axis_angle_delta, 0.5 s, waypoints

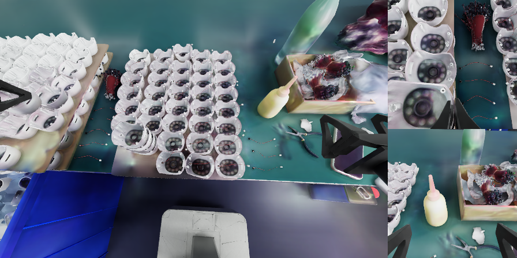R 438 -247 190, 94 0 -35, 1 -100 2, 89. L 494 449 172, 57 -3 -82, -4 -100 1, 5. Camera 312 39 424, 40 4 -92, 4 -100 -2

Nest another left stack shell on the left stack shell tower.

right position: -0.1 0.2 -0.1
left position: 4.4 -0.2 -0.2; rotation: -0.55 0.10 0.83 3.1; gripper: 0.0
